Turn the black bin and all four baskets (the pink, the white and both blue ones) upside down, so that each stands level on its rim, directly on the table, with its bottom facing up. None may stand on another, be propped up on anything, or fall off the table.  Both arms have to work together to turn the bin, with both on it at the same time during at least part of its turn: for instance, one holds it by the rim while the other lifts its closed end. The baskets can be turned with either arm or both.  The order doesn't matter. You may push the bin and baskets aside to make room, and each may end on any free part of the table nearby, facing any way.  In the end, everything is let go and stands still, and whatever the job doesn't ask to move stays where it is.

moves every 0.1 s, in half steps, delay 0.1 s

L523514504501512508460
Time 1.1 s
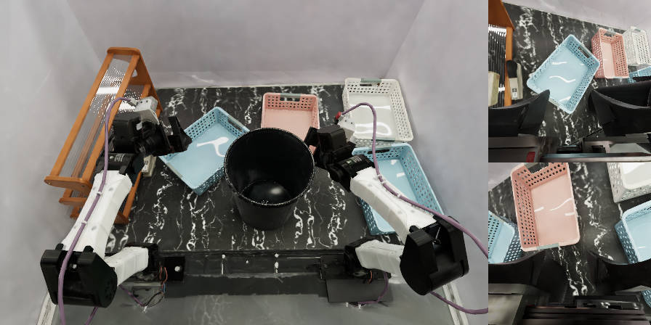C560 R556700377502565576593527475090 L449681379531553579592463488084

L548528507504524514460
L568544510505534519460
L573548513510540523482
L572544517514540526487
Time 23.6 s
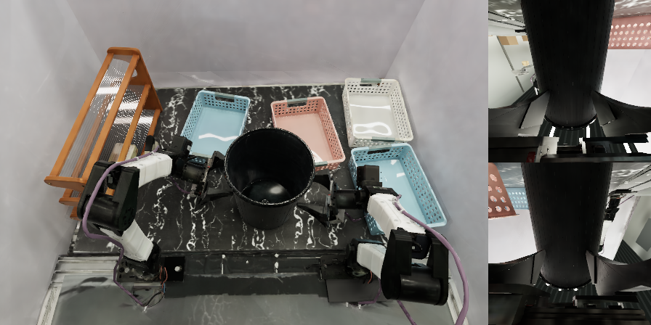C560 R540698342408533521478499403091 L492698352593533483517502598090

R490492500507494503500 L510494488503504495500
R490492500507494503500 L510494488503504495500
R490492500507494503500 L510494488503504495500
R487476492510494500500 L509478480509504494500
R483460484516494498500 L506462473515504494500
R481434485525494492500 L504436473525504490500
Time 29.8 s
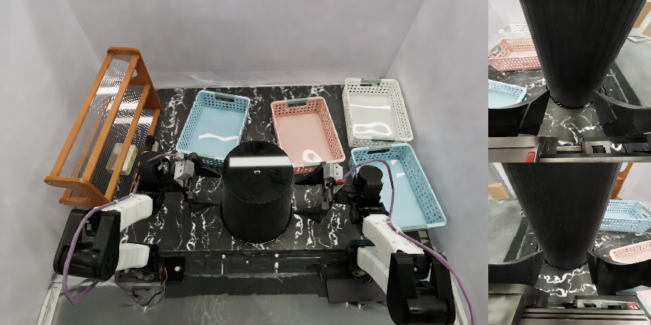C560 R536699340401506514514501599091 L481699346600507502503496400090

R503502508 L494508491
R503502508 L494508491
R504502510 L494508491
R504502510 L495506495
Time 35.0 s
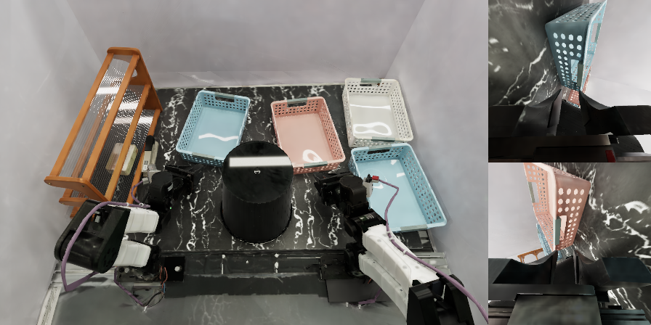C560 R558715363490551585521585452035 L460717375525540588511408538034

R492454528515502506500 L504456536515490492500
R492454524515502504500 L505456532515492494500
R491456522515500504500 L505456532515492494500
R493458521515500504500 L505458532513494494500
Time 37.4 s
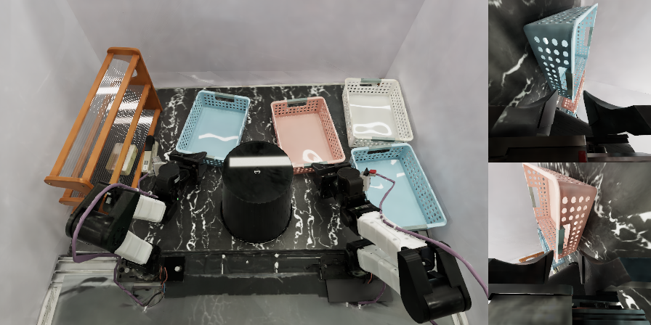C560 R558718371491552585519585450053 L465714384523535591508406534053

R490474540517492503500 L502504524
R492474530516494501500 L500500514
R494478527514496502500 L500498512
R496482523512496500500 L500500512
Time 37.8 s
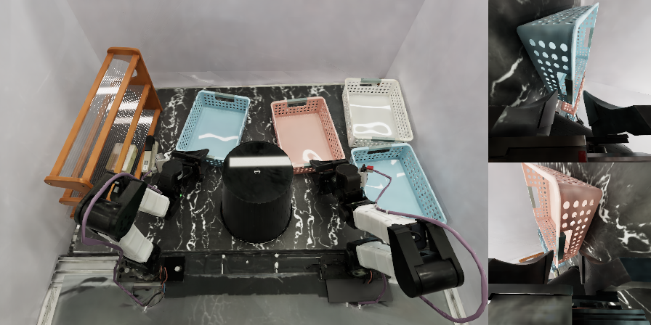C560 R558717374489549587519586453054 L465715386523534591508406533053

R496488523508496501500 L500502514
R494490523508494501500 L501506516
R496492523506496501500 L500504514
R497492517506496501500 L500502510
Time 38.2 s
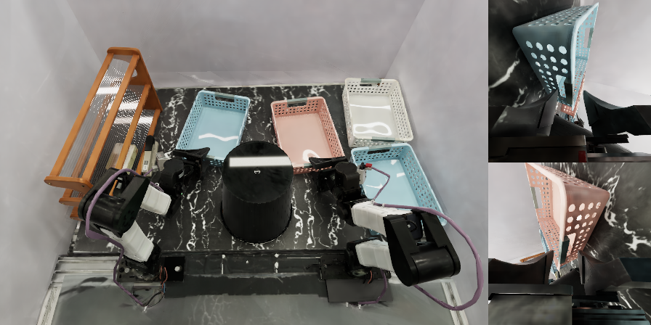C560 R557718378489547588520587455054 L466716389523534591508406533053

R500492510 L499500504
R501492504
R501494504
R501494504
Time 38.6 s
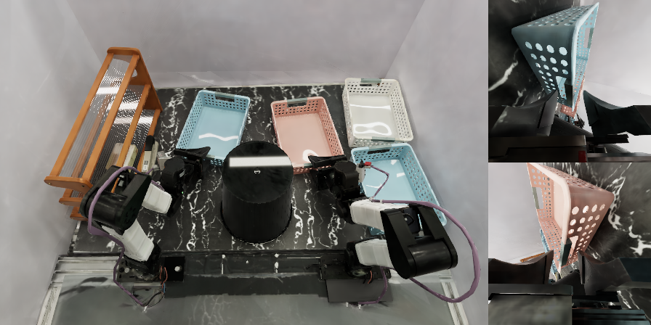C560 R557718378489547588520588456054 L466716389523534591508406533053

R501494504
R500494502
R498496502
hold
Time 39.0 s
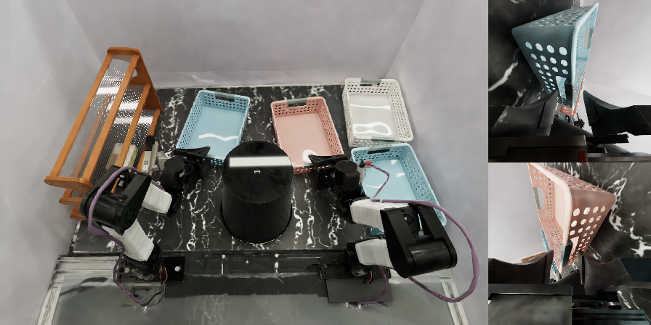C560 R557717378488546588519588457054 L466716389523533592507406533053

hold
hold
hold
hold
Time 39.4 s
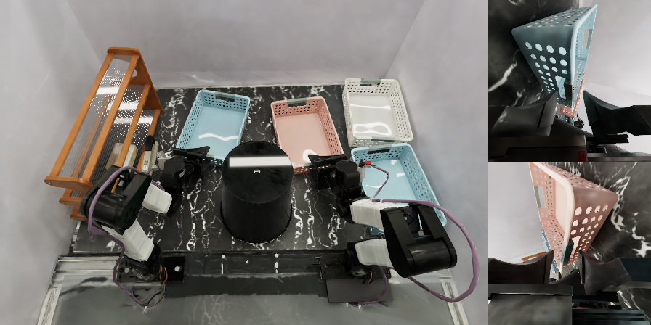C560 R557717378487546588520588457054 L466715389522533592507406532053

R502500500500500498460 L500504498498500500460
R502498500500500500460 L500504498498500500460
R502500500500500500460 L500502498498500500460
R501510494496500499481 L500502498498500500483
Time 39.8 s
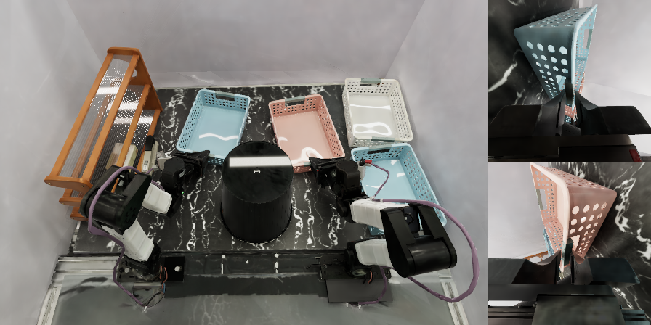C560 R556715380486543589518590460019 L466715389522533592507406532017

R500516490493500497483 L500504498498500500484
R502520490491500495484 L500504498498500500484
R504520489491500495484
R502520490491500495484
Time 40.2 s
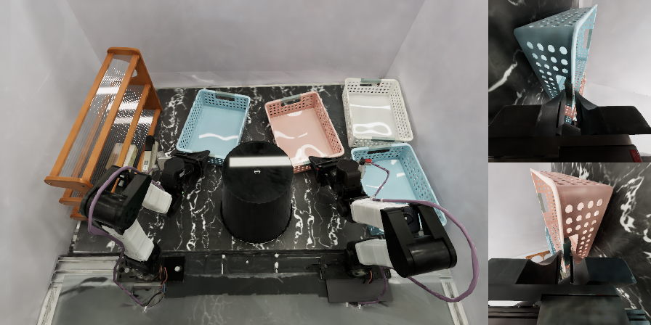C560 R556714380486542590518590461017 L466715389522533592507406532017

R502478490506500497490 L500462498508500499490
R503434491522500499490 L500422500515500496490
R503392493535502501490 L500384500521500495490
R500358502548502507490 L500354502529500493490
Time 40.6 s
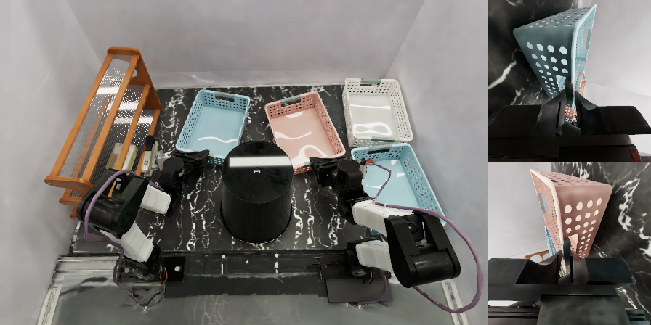C560 R557711377487542590521590462017 L465710388522531592506405530016

R497330521552502512490 L502348510530500495490
R493320533552500512490 L501356516526500498486
R491354534542500512490 L501402516518500501487
R487352549536498509490 L492406538520498511487
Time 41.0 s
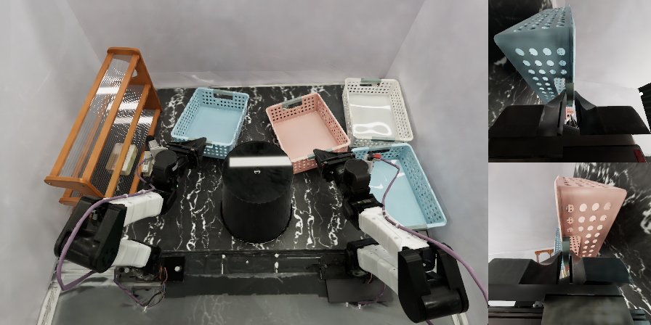C560 R557694380487526596520595477014 L466691390523521595503402520014

R485352557531498507490 L483406559523494521487
R484356555532498509490 L482416555523494519490
R484360553534496509490 L481424549525494518490
R486384543530496508490 L485448533521496517490
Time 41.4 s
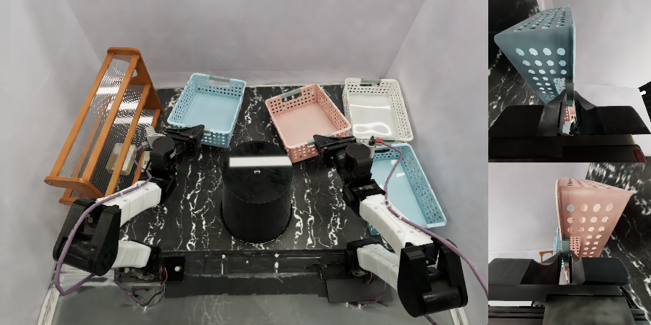C560 R556685385487524596522595479014 L464684396519518597509402516014

R488400542523496506490 L484460527517496518490
R488400540523496506490 L484456529519496515490
R489398536528496508490 L484446527520496513490
R491398534530496508490 L488442526522498511490
